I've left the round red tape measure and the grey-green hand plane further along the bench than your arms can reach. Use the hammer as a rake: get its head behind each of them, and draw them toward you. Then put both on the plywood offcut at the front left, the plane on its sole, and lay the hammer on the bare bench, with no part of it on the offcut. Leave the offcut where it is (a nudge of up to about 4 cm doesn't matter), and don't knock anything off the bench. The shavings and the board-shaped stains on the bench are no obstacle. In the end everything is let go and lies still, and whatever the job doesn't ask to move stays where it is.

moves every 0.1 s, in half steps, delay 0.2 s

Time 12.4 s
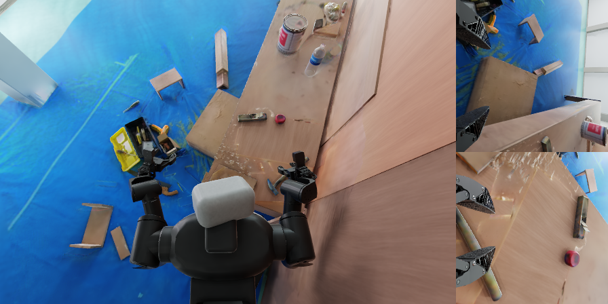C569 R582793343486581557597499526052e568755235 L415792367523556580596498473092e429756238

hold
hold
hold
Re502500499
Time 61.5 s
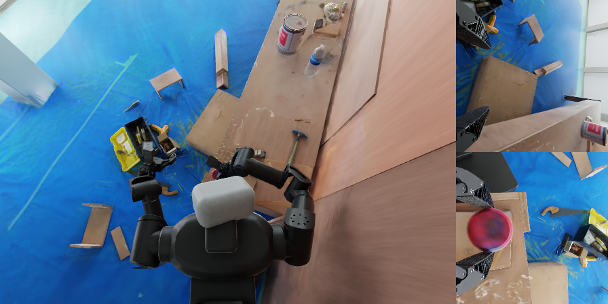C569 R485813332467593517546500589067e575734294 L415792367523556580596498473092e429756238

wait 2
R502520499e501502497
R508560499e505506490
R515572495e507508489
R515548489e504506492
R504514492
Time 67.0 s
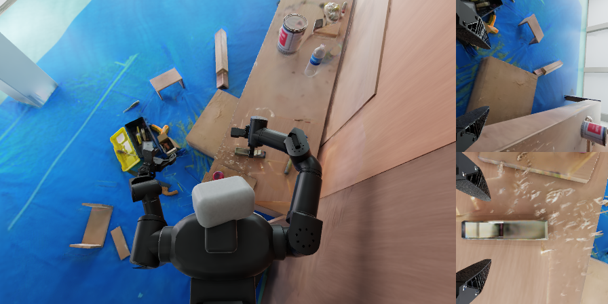C569 R537810373500600500515500599093e571696317 L415792367523556580596498473092e429756238

R503568503500502500500e473548494
R509606495e458576488
R510596486e464568486
R510548491e482534491
R503514497
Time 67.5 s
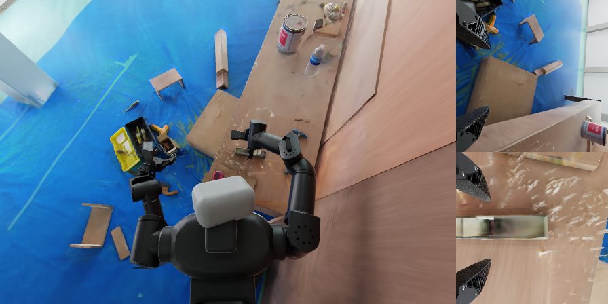C569 R537823374499600501515499599093e567703316 L415792367523556580596498473092e429756238

R502502499
hold
hold
R499502498500502500460
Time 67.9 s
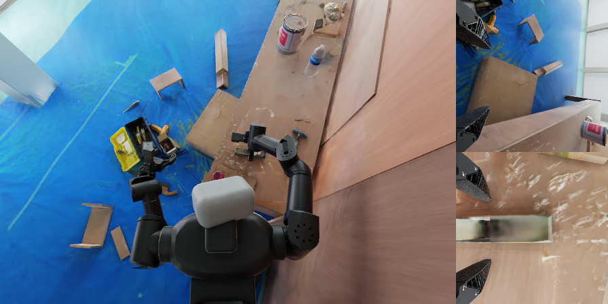C569 R538827373500600500516500599093e565707315 L415792367523556580596498473092e429756238

R499502498500502500460
R499500498500500500460
R500500500500500500460
R501500502500500500460
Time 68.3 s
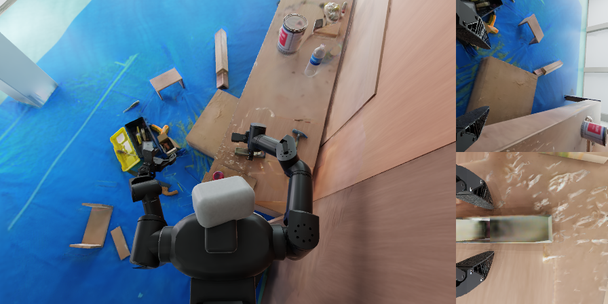C569 R538827373500600500516500599063e565707315 L415792367523556580596498473092e429756238

R501500502500500500460
R500500500500500500460
R500500500500500500460
R500500500500500500460
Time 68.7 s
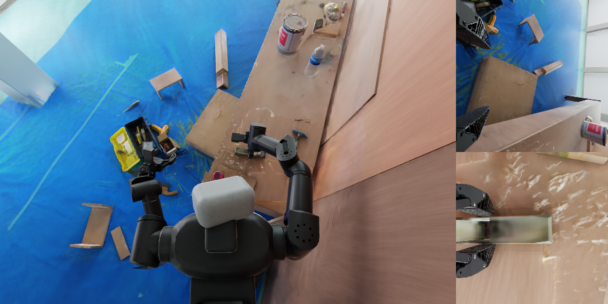C569 R538827373500600500516500599042e565707315 L415792367523556580596498473092e429756238

R500480500
R500462500
R500436506
R499422509
R495430510
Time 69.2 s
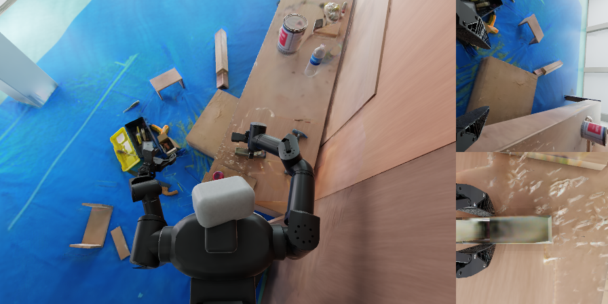C569 R538823372500600499516501599042e567704316 L415792367523556580596498473092e429756238

R494446508
R497472503
R499488504
R499496503
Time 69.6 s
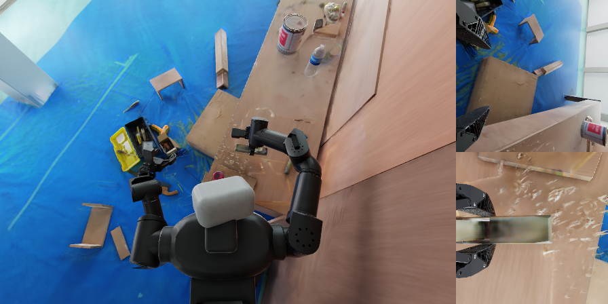C569 R538812373500600500516500599042e572696317 L415792367523556580596498473092e429756238

R499496503
R499496503
R499496503
R499496503
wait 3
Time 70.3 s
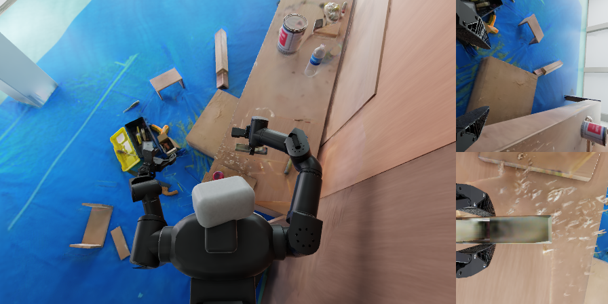C569 R538811373500600500516500599042e572696317 L415792367523556580596498473092e429756238

hold
R497500497e502500499
R485504492501504504490e502498499
R470510485504506507490e502498499
R462512472504508507490e504498499
R457514459502512508490e506496498
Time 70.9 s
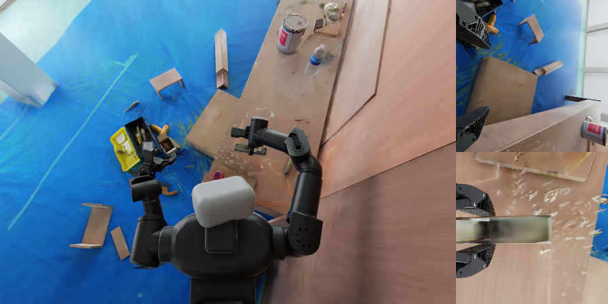C569 R536811372498600501518499598042e572695317 L415792367523556580596498473092e429756238

R450512451503514510490e506496500
R454510441502514508490e506494500
R463508430499514503490e506496500
R470504421497514499490e506496498
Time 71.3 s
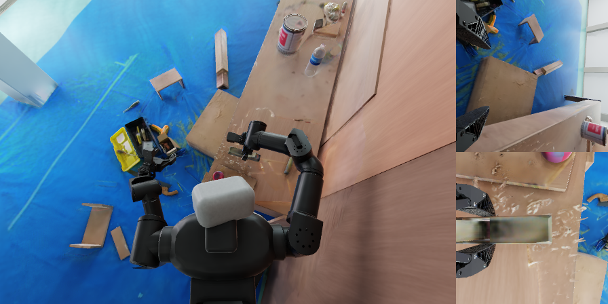C569 R526813364492600505528498596042e573695317 L415792367523556580596498473092e429756238

R475500418497514497490e506496500
R483496415496512495490e506496500
R493492418496508493490e506496500
R498490423496506493490e506496498
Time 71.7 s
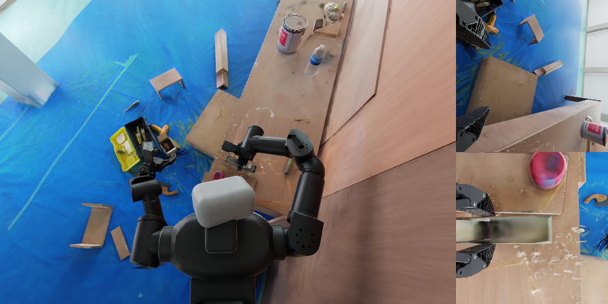C569 R521814348493600504538499592042e575694317 L415792367523556580596498473092e429756238

R502488436496504493490e504496499
R505492452496502493490e502498499
R505496471e500500500
R502498487e500500500
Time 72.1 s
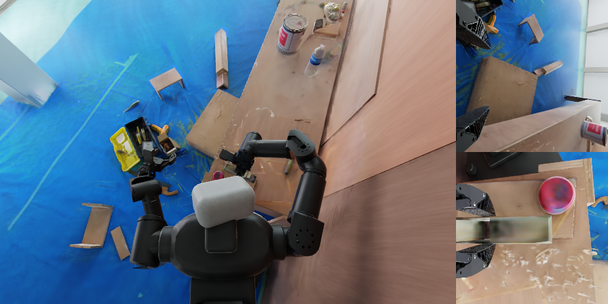C569 R520812334498600501543500590042e576693317 L415792367523556580596498473092e429756238

R503500495
hold
hold
hold
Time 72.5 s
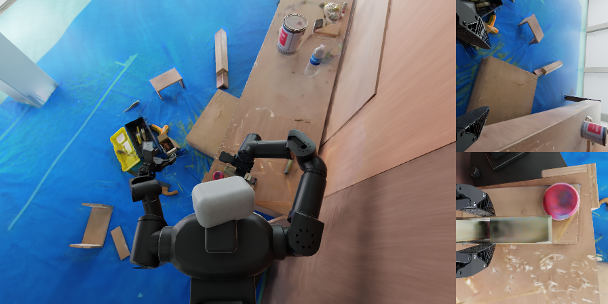C569 R521811331499600500543500590042e576693316 L415792367523556580596498473092e429756238

hold
R500524500e490514501
R499568503e477540499
R501582497e473550496
R505550490e484532497
R500514494
hold
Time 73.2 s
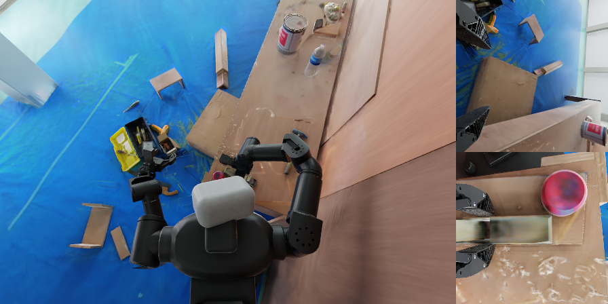C569 R521822332500600500543500590042e573698316 L415792367523556580596498473092e429756238

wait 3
R500502500500500500524
R500502500500500500524
R500500500500500500522
R500500500500500500510
